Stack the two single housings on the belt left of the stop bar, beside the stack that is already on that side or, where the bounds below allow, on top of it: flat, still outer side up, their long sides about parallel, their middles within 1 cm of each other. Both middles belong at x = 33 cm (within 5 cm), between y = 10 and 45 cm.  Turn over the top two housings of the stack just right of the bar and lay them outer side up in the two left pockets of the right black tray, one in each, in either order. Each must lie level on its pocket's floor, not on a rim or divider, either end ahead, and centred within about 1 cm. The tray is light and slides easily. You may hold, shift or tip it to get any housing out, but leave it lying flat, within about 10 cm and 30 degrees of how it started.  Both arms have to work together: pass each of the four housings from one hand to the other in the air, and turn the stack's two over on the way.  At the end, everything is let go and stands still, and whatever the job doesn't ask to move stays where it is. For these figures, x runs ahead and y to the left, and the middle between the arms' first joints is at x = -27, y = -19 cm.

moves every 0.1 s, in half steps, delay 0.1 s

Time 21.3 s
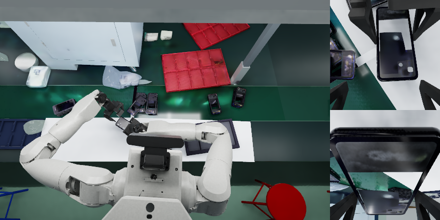C569 R437828347446578532449500414072e574772316 L426811359536591479445502417089e347747282

R513484515502504506490e519508483 L504516496
R513484515502504506490e517510483 L504516496
R508494506 L504514494
R508496502500502502490 L502510496
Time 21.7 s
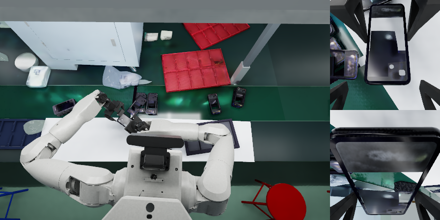C569 R439824351444575536446500416072e577773314 L427811360537591480445504417089e347748282

R508490508502502504490 L502506496
R509486510504502506490 L500504498
R507488510 L500504498
R504494508 L500504498
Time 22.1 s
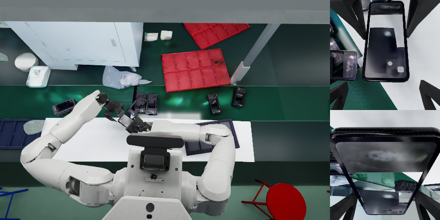C569 R441824350443574537445499416072e579773313 L427812360537591480445504417089e347748282

R498494504 L500504498
R498492504e498506494
R498492504
R498494502
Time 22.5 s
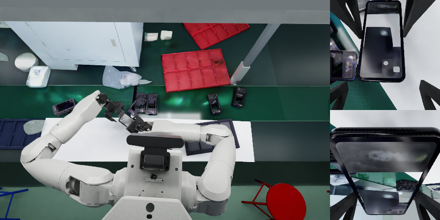C569 R441823351443573538444500417072e579773312 L427812360536591480445503417089e347748282

hold
hold
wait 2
L510508495500500502500
L518514493502502502500
